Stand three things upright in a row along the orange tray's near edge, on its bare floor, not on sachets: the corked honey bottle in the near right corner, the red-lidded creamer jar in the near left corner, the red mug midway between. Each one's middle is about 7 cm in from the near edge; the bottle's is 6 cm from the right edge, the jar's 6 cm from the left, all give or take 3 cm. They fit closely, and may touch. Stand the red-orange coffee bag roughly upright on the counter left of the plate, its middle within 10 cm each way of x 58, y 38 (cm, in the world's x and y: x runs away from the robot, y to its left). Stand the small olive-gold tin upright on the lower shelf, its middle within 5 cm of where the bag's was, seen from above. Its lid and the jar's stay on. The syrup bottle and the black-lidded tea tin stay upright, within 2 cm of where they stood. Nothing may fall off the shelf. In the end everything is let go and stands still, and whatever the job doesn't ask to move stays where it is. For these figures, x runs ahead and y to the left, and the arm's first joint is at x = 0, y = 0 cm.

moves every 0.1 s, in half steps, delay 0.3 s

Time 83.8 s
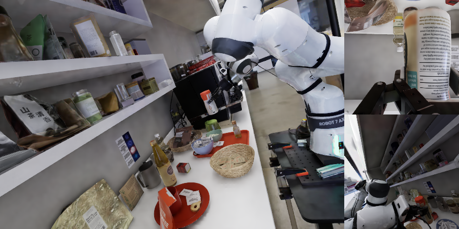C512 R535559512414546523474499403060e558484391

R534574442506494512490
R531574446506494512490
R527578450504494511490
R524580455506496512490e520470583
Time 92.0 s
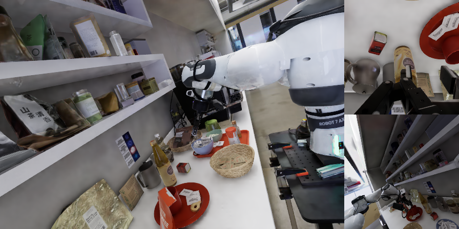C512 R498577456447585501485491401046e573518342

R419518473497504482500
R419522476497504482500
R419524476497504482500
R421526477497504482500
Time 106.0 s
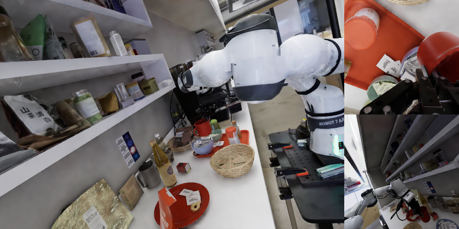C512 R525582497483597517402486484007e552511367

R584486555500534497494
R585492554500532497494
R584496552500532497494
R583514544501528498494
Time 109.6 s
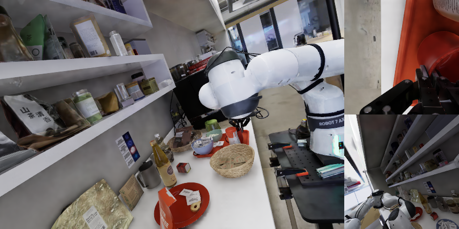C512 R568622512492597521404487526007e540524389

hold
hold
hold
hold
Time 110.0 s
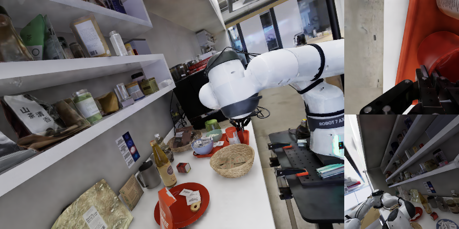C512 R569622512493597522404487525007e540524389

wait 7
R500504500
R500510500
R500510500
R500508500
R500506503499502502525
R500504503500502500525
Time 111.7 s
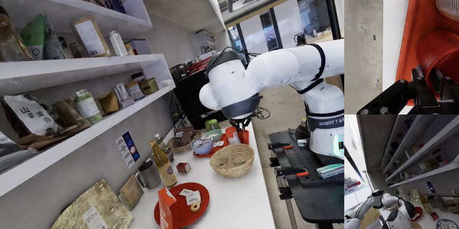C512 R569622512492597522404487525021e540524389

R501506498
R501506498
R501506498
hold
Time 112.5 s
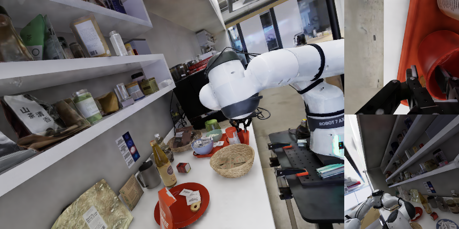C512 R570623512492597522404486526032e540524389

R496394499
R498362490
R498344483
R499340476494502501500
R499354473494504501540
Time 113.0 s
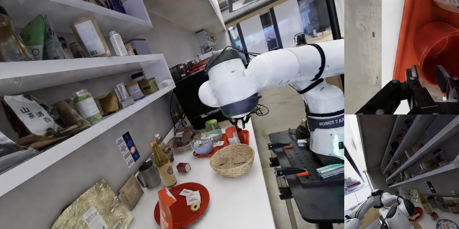C512 R569615515492597524404486525032e541522388

R499366473494504501540
R497398475493504499540
R497424475494504498540
R495456478494504498536
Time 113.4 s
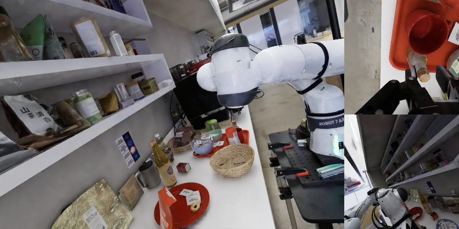C512 R569591515491597524404485524039e543514385

R494478479494502498527
R491488480494502498518
R492492481494502498509
R492492481495502496500
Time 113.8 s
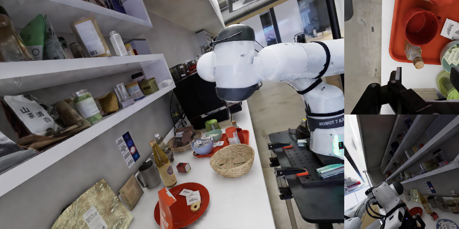C512 R570580514490597524404484524075e545510383

R492492481495502496500
R490490484
R490492490
R495494496
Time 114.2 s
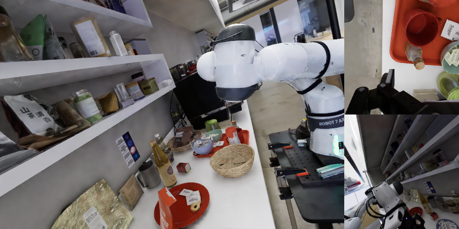C512 R570580514491597523404485525089e545510382

hold
hold
hold
hold
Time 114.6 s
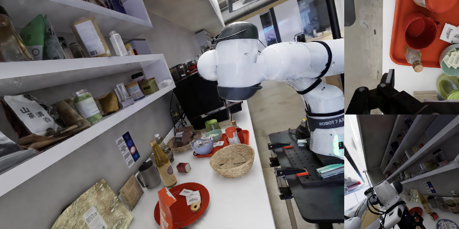C512 R569579512492597522404486525089e546510380

hold
hold
hold
hold
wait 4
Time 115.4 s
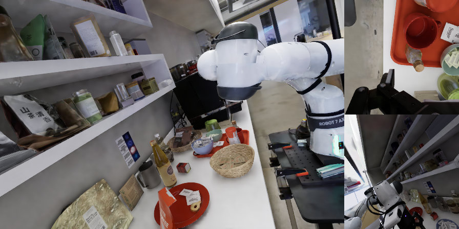C512 R569579512492597522404486526089e546510381

hold
hold
hold
hold
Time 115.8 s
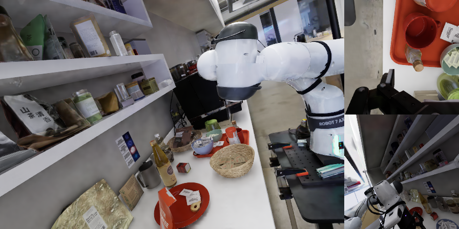C512 R569579512492597522404486526089e546510381

hold
hold
hold
hold
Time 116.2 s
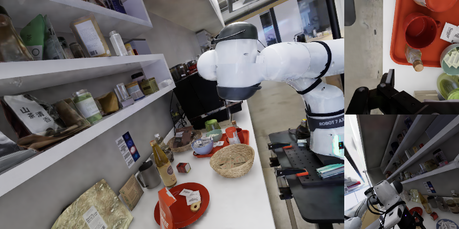C512 R569579512492597522404486526089e546510381

hold
hold
hold
hold
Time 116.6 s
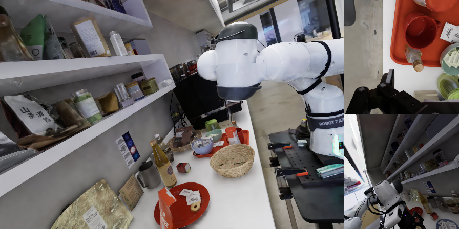C512 R569579512492597522404486526089e546510381

done
